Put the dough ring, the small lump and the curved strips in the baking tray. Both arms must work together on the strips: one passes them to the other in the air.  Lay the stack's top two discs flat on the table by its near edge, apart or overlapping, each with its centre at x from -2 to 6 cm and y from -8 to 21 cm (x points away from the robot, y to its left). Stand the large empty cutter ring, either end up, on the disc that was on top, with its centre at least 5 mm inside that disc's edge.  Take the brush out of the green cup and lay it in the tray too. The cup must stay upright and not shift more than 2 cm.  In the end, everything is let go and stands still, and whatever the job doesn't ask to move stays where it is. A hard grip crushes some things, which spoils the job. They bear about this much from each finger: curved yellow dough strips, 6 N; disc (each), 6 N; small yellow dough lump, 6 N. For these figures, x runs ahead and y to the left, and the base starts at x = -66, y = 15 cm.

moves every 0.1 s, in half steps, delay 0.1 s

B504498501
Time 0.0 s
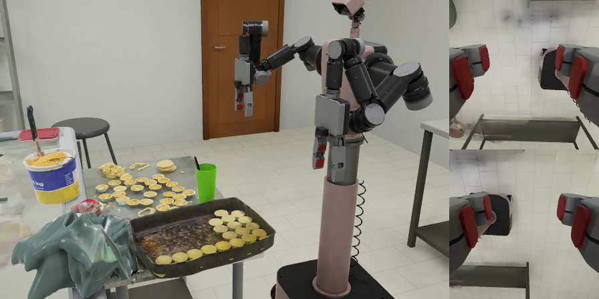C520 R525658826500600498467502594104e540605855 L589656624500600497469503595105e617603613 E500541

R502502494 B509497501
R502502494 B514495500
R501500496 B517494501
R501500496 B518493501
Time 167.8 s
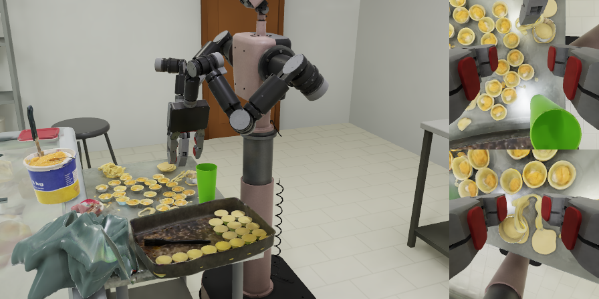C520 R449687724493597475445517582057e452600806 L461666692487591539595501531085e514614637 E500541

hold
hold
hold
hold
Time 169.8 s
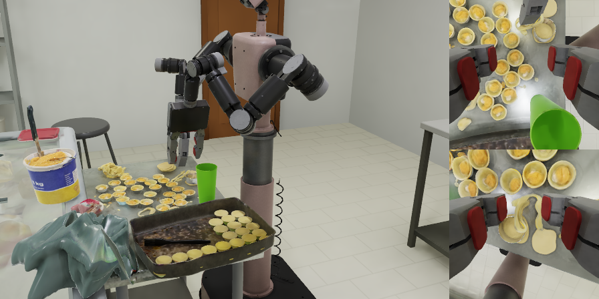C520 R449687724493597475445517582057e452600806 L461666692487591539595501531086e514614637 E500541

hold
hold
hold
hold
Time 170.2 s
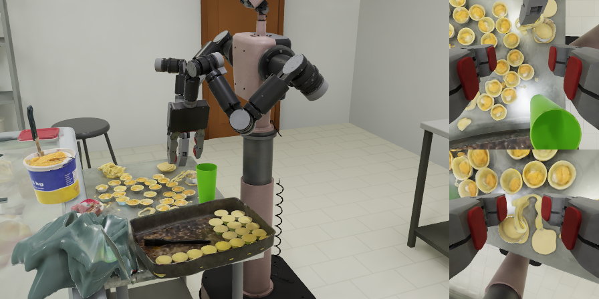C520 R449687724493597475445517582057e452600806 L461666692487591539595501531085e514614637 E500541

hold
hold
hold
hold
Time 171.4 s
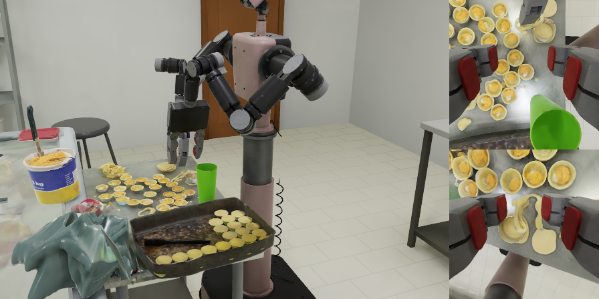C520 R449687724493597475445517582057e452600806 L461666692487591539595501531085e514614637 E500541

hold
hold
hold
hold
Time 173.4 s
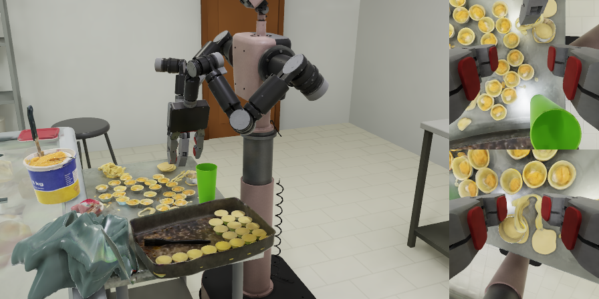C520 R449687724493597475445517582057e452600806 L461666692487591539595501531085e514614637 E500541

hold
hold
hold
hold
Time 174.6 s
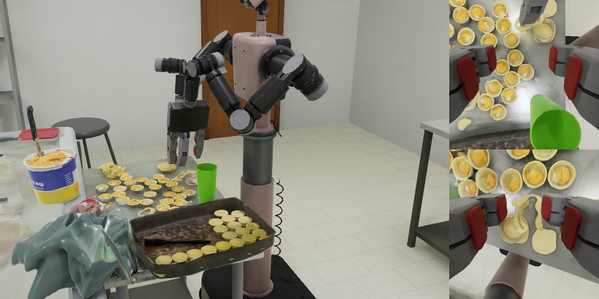C520 R449687724493597475445517582057e452600806 L461666692487591539595501531086e514614637 E500541

hold
hold
hold
hold
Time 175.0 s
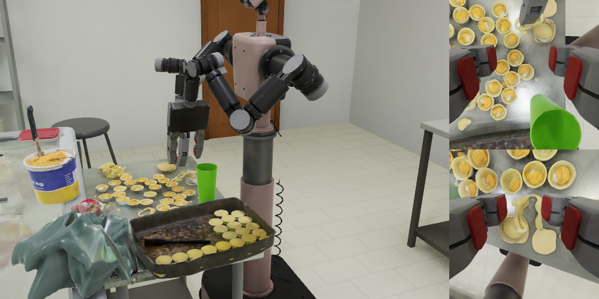C520 R449687724493597475445517582057e452600806 L461666692487591539595501531086e514614637 E500541

hold
hold
hold
hold
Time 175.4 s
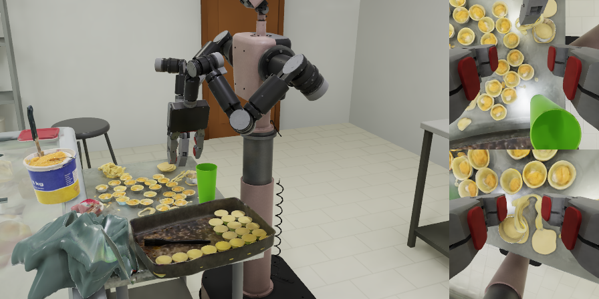C520 R449687724493597475445517582057e452600806 L461666692487591539595501531085e514614637 E500541

hold
hold
hold
hold
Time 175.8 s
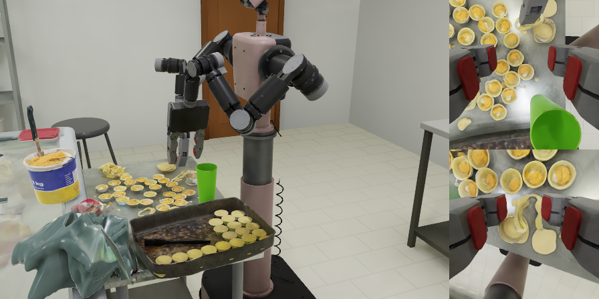C520 R449687724493597475445517582057e452600807 L461666692487591539595501531086e514614637 E500541

hold
R502500505495502502505
R506500508492506506505
R513502517484508509510
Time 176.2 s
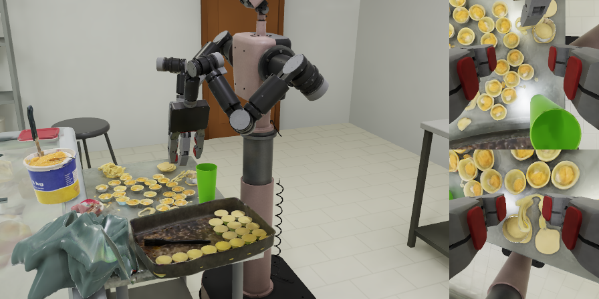C520 R450686723492596472446519582061e451602809 L461666692487591539595501531085e515614637 E500541

R518498521477508511508
R513502517487504508500
R514504515485506507509e510554537
R517502519477510511510e516572552
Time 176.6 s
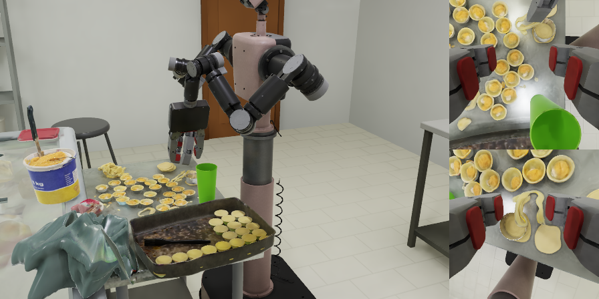C520 R453686727483591461449526582073e449611818 L461666692487591539595501531086e515614637 E500541

R517504517483506507500
R509516505492502504500
R500526500
R503530499495502502500
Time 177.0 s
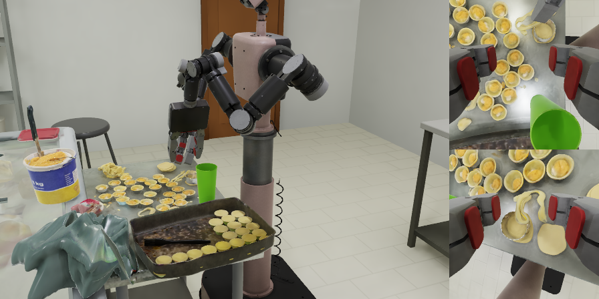C520 R455688729478586453451532581080e452621825 L461666692487591539595501531086e514614637 E500541

R501524498494502504500
R499530497
R498530493
R498530493 L500496500
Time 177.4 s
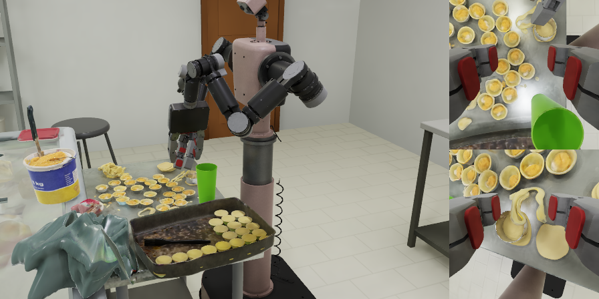C520 R454694729477585452451533581080e452628826 L460668691487591538595501530085e512616637 E500541

R498526493 L500490500
R498524493e502514501 L502486501
R498524495 L502482501
R499516497499502502494 L502484501
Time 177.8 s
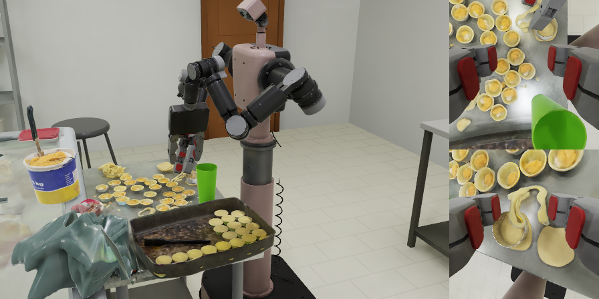C520 R454698727476584451451533581080e452633825 L460668691486591538595501530086e511619637 E500541

R501508498500502500494e502496505 L500490500
R501500498500500500493e502488507 L500490500
R500502500500500500491e500486511 L500492500
R499500502500500500496e501484509 L502490501
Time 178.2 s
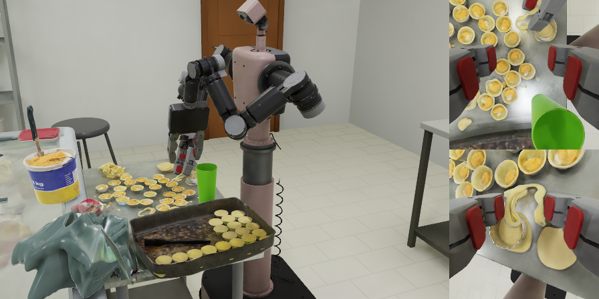C520 R454700726476584451452533581065e452635824 L460667691486591538595501530086e510619637 E500541

R500500500500500500492e501486509 L500494500
Re501484509
Re501486509
Re501486509
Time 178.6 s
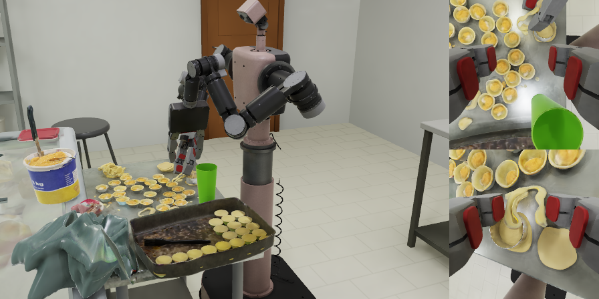C520 R454700726476584451452533581058e452635824 L460667691486591538595501530085e509618637 E500541

Re501484509
R500488500e501480504
R500474500e500476500
R500454500
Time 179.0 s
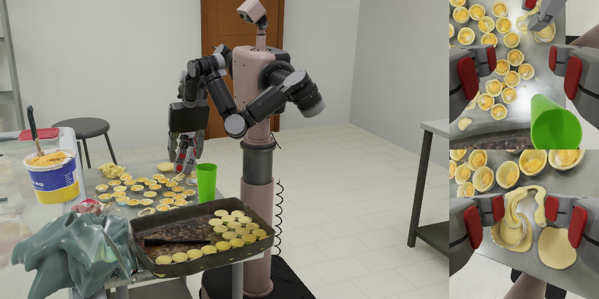C520 R454699727476584452452533581058e452633824 L461666691487591539595501530086e510618637 E500541

R498440499
R499432496
R501430496
R501444496
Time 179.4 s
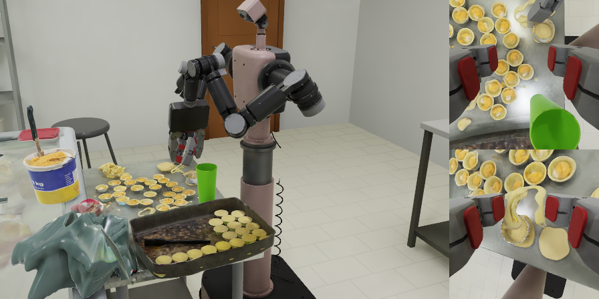C520 R454687727476585452452532581058e450627820 L461666692487591539595501530085e510617637 E500541

R499458496
R500480500
R500494500
hold
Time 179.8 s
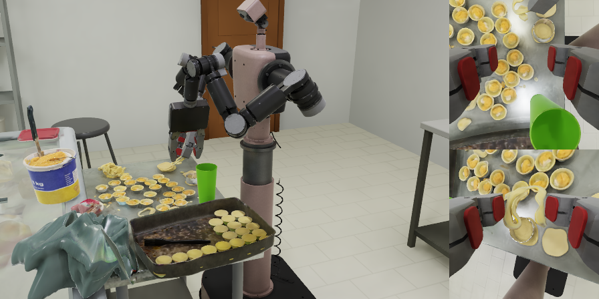C520 R454680727476584452451532581058e449623817 L461666692487591539595501530085e510617637 E500541

hold
hold
hold
hold
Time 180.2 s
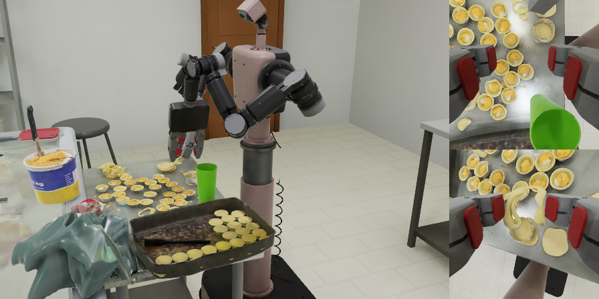C520 R454680727476584452451532581058e449623817 L461666692487591539595501530085e510617637 E500541

R497498503500504500500
R494498506499508497500
R490498511499516496500
R485500514500522494500
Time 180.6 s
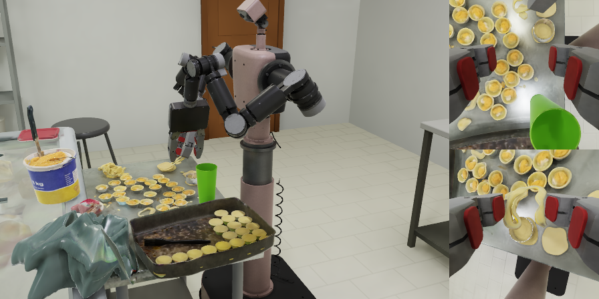C520 R453680728475585453456533583058e449623817 L461666692487591539595501530085e510617637 E500541

R485498514498526493500
R483500519497528490500
R489500513498518493500e493488502
R487500512500520494500e492482497
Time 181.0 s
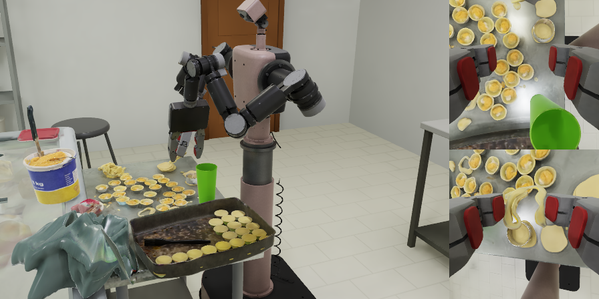C520 R450680731471585457474537589058e450623816 L461666692487591539595501530086e510617637 E500541

R479498518500530494500
R487498512498522495500
R490498511498522493500
R483500517500530489500e496480494
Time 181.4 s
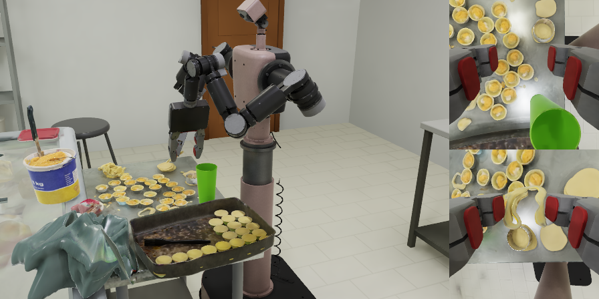C520 R447680735468587462492538592058e449621815 L461666692487591539595501530085e510617637 E500541

R488498509498520493500e490476499
R485498512499522496500
R483500519499532491500
R483498517498534489500
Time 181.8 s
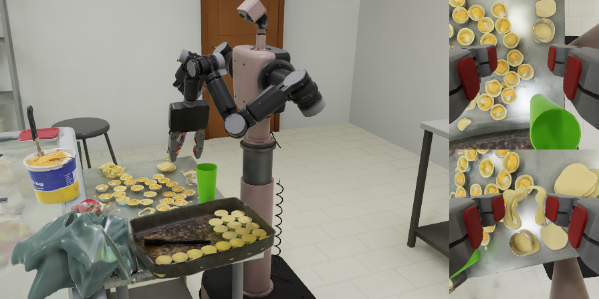C520 R443680738466588467513539591058e449618813 L461666692487591539595501530086e510617637 E500541

R483498517498536489500e494476494
R483500517500536489500e491470495
R479498518499536491500
R481498517498536489500
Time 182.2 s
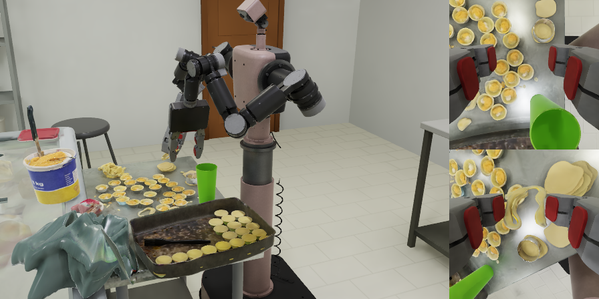C520 R439680741466591475540538584058e449614812 L461666692487591539595501530085e510617637 E500541

R484498516498536489500
R483500517500536489500e492470499
R483500517500536489500e489464502
R479496518499536491500
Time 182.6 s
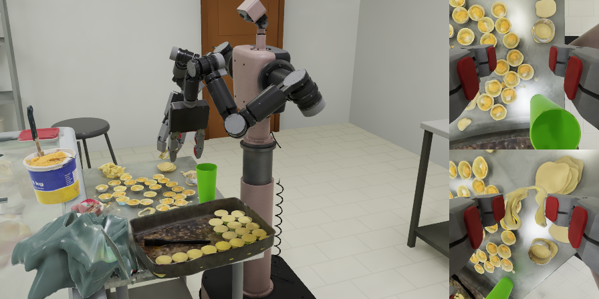C520 R436680744468593482564535569058e449611810 L461666692487591539595501530086e510617637 E500541

R481498519497536490500
R483500517498536489500
R481500517498536489500e492472504
R483498517498536489500e489468507
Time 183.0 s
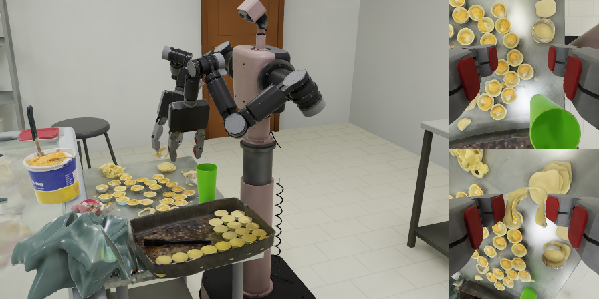C520 R432680749472595489583529548058e448608811 L461666692487591539595501530085e510617637 E500541

R478498520500536489500
R481500519500536489500
R483498519500536489500
R481498519498536489500
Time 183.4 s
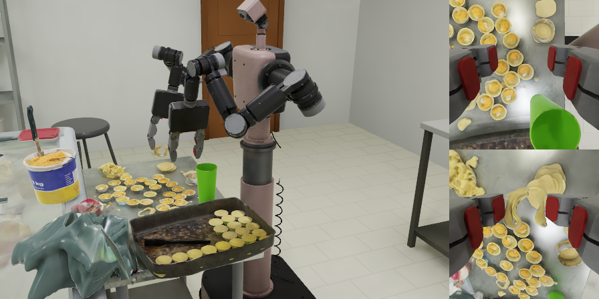C520 R428680753478597496595522523058e447604811 L461666692487591539595501530085e510617637 E500541

R481498519498536489500
R481500519500536489500e492474510
R481500519499536491500e492472510
R487498514499522496500
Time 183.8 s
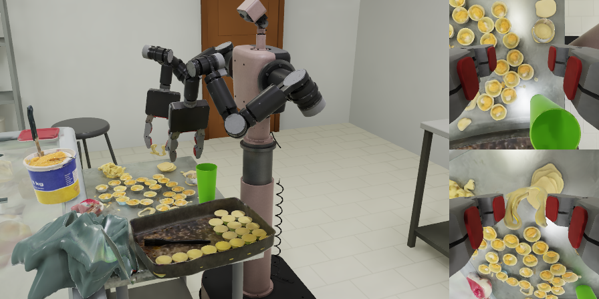C520 R424680756485599499599515497058e446600812 L461666692487591539595501530085e510617637 E500541

R487498514498520493500
R481500517497528490500
R485500514500522494500
R487500514500520494500
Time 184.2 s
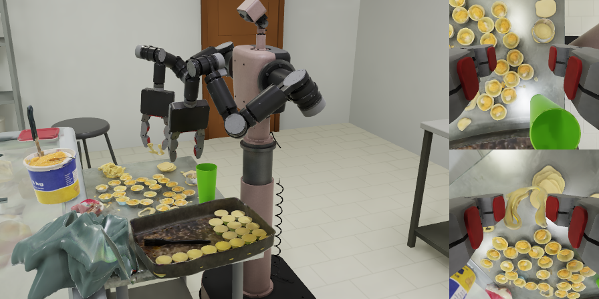C520 R421680760491600500597509479058e445597814 L461666692487591539595501530085e510617637 E500541

R483500519498524493500
R483502517498522493500
R488506515498518493500
R485510520499516496500
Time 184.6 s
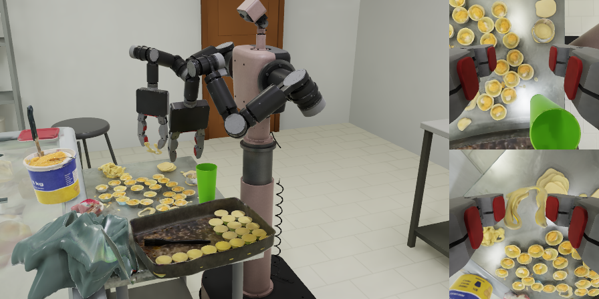C520 R417681764495600500593504464058e445596814 L461666692487591539595501530086e510617637 E500541

R485510520499516496500
R488508517499514496500
R490512516501508498500
R490518516
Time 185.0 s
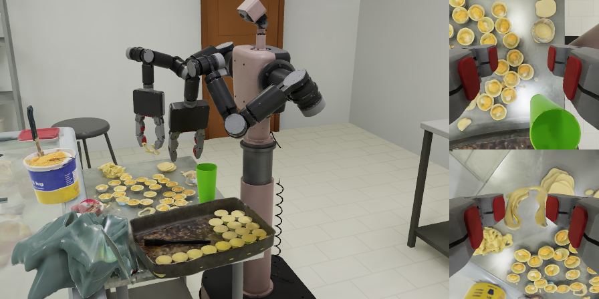C520 R414683767498600500589502455058e445598815 L461666692487591539595501530085e510617637 E500541

R490520518498502499500
R488520517499504497500
R490518516e492498516
R492518512
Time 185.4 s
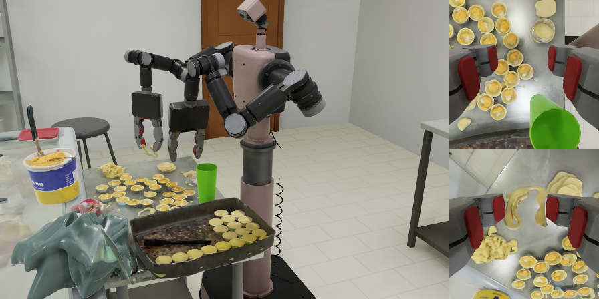C520 R413687771500600500588500452058e444601818 L461666692487591539595501530085e510617637 E500541

R489522513
R490524509
R490526509
R494526500e493490508
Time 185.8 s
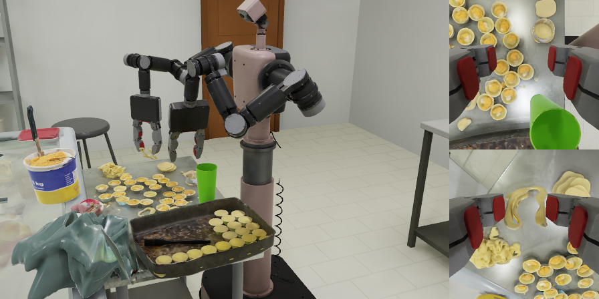C520 R410691772499600499588500452058e443602820 L461666692487591539595501530085e510617637 E500541

R494526492e495482502
R494524494
R498516493
R497516490
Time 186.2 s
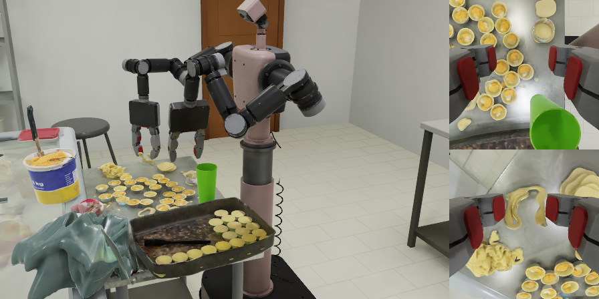C520 R409697772499600500588501452058e442600820 L461666692487591539595501530085e510617637 E500541

R495522490
R496524488
R498522489e508464477
R498520489
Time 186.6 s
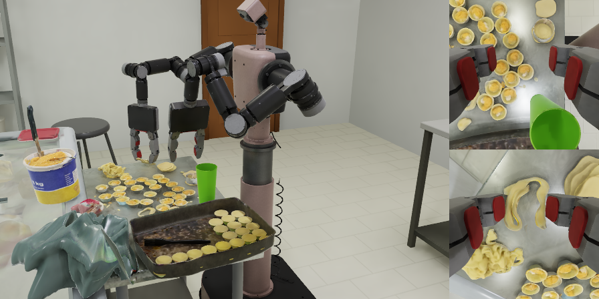C520 R408701769499600499588500452058e444597817 L461666692487591539595501530086e510617637 E500541

R494510498502500501512
R501500498502500501512
R500498500500500500523
R500500500500500500519
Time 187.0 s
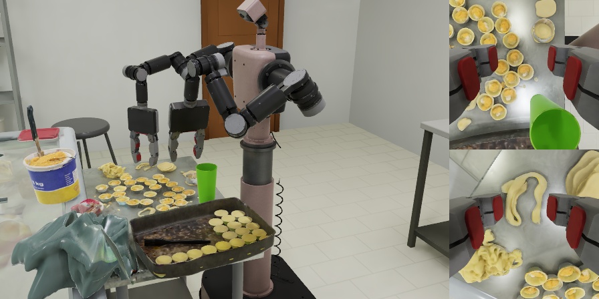C520 R407703768499600500588501452075e445592813 L461666692487591539595501530085e510617637 E500541

R500482500500500500507
R500462500
R498436499
R498418499e511440493
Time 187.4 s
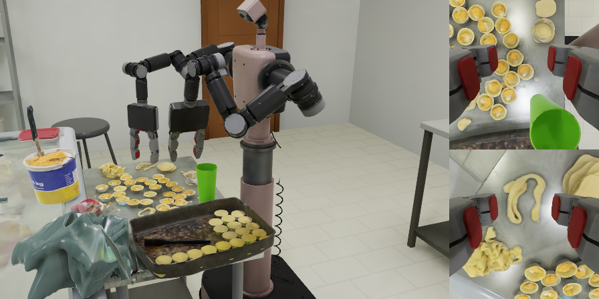C520 R407698768499600500588501452088e446589813 L461666692487591539595501530085e510617637 E500541

R497428497e513442492
R501446496
R498474499
R498494499
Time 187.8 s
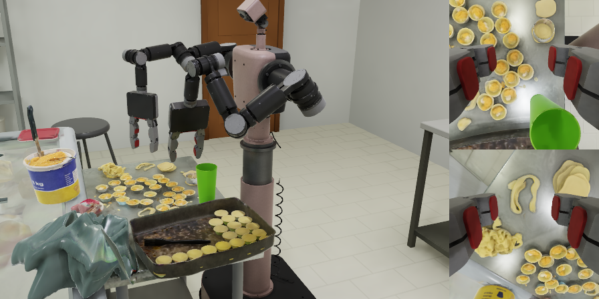C520 R407685768499600499588501452088e447580813 L461666692487591539595501530085e510617637 E500541

hold
hold
hold
hold
